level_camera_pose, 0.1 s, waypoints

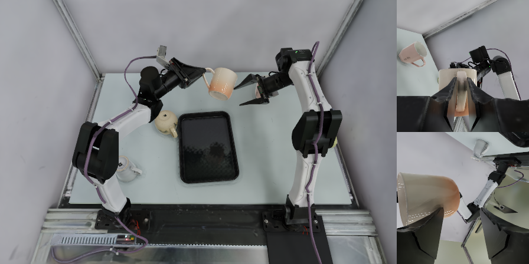R 136 671 555, -82 57 -3, 32 43 -84, 57. L -5 616 627, 77 -12 63, 19 -90 -39, 14. Camera 947, -2 86 52, 100 2 0
R534668389418557497532543416057 L499654407577488563519410461014

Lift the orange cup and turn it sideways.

R531665388414551494531542414058 L499654406577489563519410461000
